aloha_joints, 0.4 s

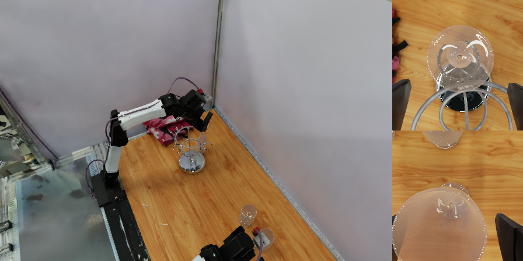R joints 0 78 56 -21 0 -1, 371 -304 162, 73 0 -69, 1 -100 0, 85. L joints -9 111 120 -57 -18 -19, 483 273 273, 66 21 -72, 30 -95 0, 91. Camera 88 -442 1174, 31 57 -76, 88 -47 0
[-0.157, 1.938, 2.096, -1.003, -0.313, -0.330, 0.98, -0.003, 1.362, 0.979, -0.361, 0.003, -0.016, 0.92]

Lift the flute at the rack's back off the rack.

[-0.132, 1.996, 2.060, -0.894, -0.302, -0.308, 0.99, 0.000, 1.330, 1.195, -0.572, 0.003, -0.010, 0.93]
